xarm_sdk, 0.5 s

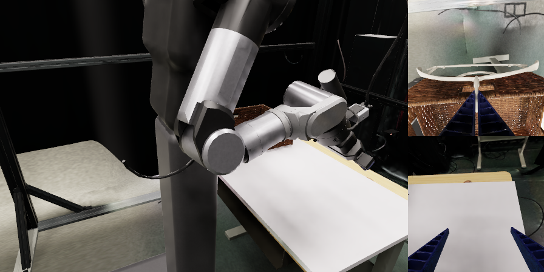R 346 -229 208, 75 13 -65, 9 -99 -9, 103. L 365 493 161, 1 12 -99, 100 -8 0, 6. Camera -300 -676 594, 37 82 -43, 91 -41 0
right.set_servo_cartesian([345.7, -228.8, 207.7, -171.8, -49.3, -0.8])
right.set_gripper_position(850)
left.set_servo_cartesian([364.8, 492.5, 160.8, 179.8, -6.6, 85.7])
left.set_gripper_position(46)

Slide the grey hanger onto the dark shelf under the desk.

right.set_servo_cartesian([359.2, -227.7, 221.1, -158.2, -39.3, -14.7])
right.set_gripper_position(749)
left.set_servo_cartesian([367.4, 504.1, 222.0, 179.4, -6.5, 85.7])
left.set_gripper_position(0)
